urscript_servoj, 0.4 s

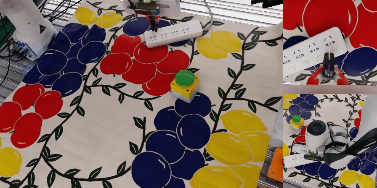R joints 31 17 -7 -139 5 155 144, 441 186 52, -1 -2 -100, -98 -19 2, 0. Camera 866 -444 775, -39 40 -83, 87 45 -19
servoj([0.5330, 0.2935, -0.1197, -2.4346, 0.0841, 2.7001, 2.5103])
rq_move(255)

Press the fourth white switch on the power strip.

servoj([0.5226, 0.2982, -0.1070, -2.4821, 0.1009, 2.7678, 2.4893])
